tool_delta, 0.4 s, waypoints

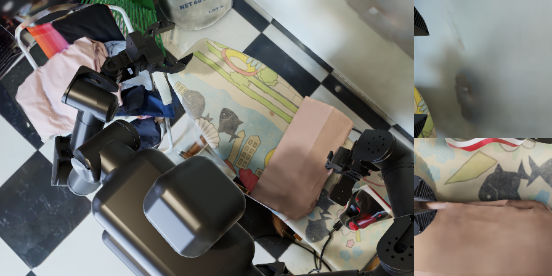R 387 1189 111, 0 100 -1, -88 0 47, 9. L -54 1028 456, 83 24 50, 51 4 -86, 94. Camera 1221, 0 99 17, 100 0 0

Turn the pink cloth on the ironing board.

R498560346500499501491
